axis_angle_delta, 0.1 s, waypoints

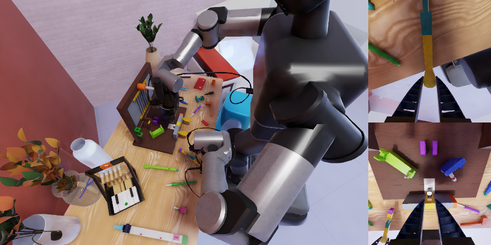R 393 -11 95, 0 0 -100, -2 -100 0, 24. L 152 210 41, -11 6 -99, -43 -90 -1, 28. Camera 220 458 796, 13 -55 -83, -97 -22 -1

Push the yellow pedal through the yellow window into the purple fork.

right position: 0.4 -0.6 0.1; rotation: 0.70 -0.69 0.21 0.5; gripper: 2.3
left position: 0.1 0.0 0.1; rotation: 0.48 0.45 0.75 0.4; gripper: 0.0
